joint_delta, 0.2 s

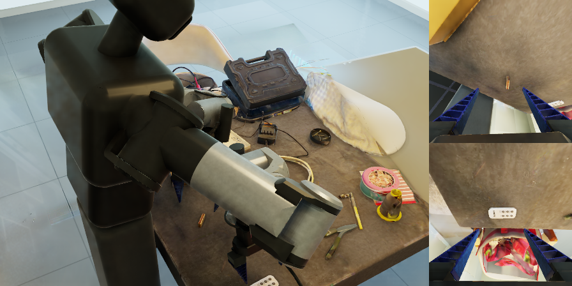R joints -48 -69 75 -135 -49 90 -97, 198 -288 74, 0 -21 -98, 100 0 0, 101. L joints -42 27 -56 -107 59 93 -26, 183 2 51, -23 -15 -96, 66 -75 -4, 102. Camera -250 -803 1019, 40 66 -63, 86 -52 0

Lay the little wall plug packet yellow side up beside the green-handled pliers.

R500500500500500500500501 L480488474483462500461501
